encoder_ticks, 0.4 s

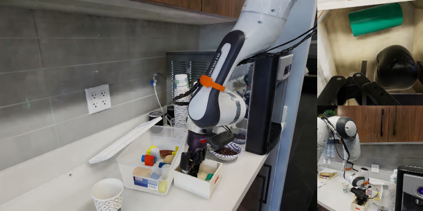R joints -22 23 21 -144 12 169 -18, 473 25 35, 6 16 -98, -6 99 16, 67. Camera 113 550 488, 67 -69 -29, -72 -69 -3
1800,2309,2284,409,2181,3971,1846,67

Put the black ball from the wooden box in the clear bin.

1818,2313,2267,408,2163,3991,1864,68
